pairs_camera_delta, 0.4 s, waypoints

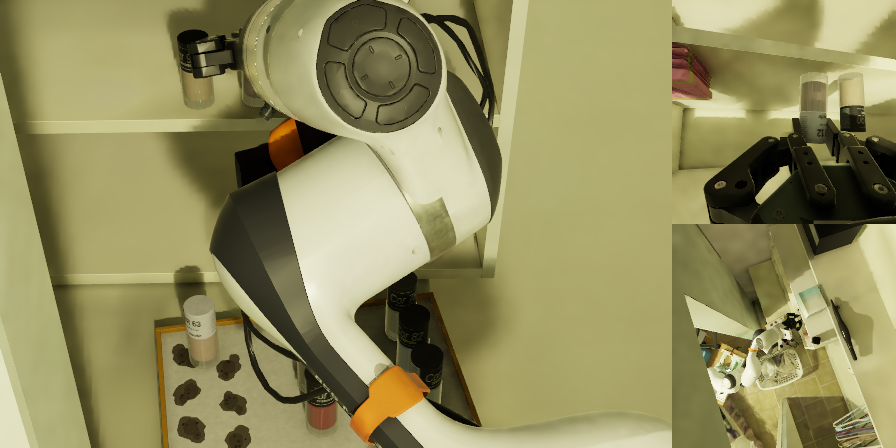R -66 -152 880, -26 -21 94, -95 19 -23, 27. Camera 1504, -1 -77 -63

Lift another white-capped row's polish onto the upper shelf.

position x=+4 y=-5 z=+9 rotation rx=+0.2 ry=+0.4 rz=+0.3 grip=-27
